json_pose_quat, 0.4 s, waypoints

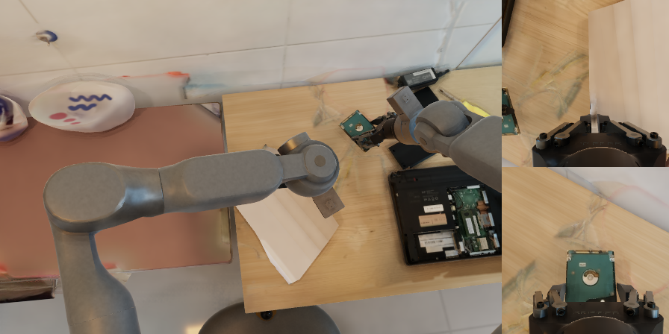R 565 -301 61, 35 23 -91, 55 -83 0, 68. L 447 -123 120, 23 -12 -97, -39 90 -21, 9. Camera 186 36 1085, 29 -3 -96, -12 -99 0
{"right": {"position": [0.565, -0.301, 0.061], "rotation": [0.061, -0.934, -0.283, -0.208], "gripper": 0.068}, "left": {"position": [0.447, -0.123, 0.120], "rotation": [0.101, -0.211, 0.969, -0.085], "gripper": 0.009}}

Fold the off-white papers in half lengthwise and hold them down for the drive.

{"right": {"position": [0.560, -0.298, 0.061], "gripper": 0.027}, "left": {"position": [0.417, -0.077, 0.144], "rotation": [0.131, -0.234, 0.950, -0.160], "gripper": 0.000}}
